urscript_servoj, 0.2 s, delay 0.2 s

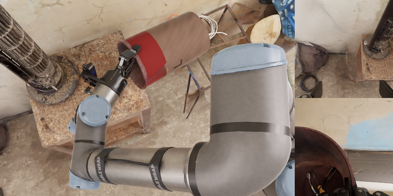R joints -26 -124 -97 -121 27 73, 533 -122 226, 61 -78 -14, 10 -10 99, 7. L joints -44 -53 -111 -85 71 42, 370 424 511, 47 1 -88, 0 -100 -1, 88. Camera 166 -10 1050, 24 -10 -97, -38 -93 0
servoj([-0.4590, -2.1626, -1.6958, -2.1136, 0.4683, 1.2687]) # right
rq_move(235) # right
servoj([-0.7651, -0.9226, -1.9371, -1.4920, 1.2373, 0.7384]) # left
rq_move(0) # left

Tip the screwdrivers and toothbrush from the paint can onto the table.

servoj([-0.4359, -2.2425, -1.5786, -2.2629, 0.4084, 1.3428]) # right
rq_move(255) # right
